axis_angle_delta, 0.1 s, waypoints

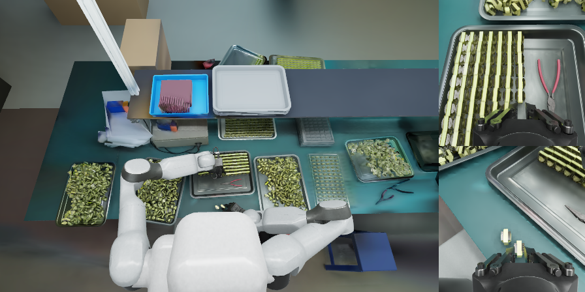R 253 -84 23, 33 39 -86, 76 -64 0, 18. L 449 -101 28, 4 -42 -91, -100 -7 -1, 15. Camera 67 -36 1339, 40 -2 -92, -2 -100 2

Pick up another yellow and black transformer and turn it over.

right position: -0.1 -0.1 -0.6; rotation: 0.01 0.75 -0.66 0.7; gripper: 1.1
left position: 0.1 -0.1 -0.5; rotation: 0.51 0.29 0.81 0.4; gripper: 1.6
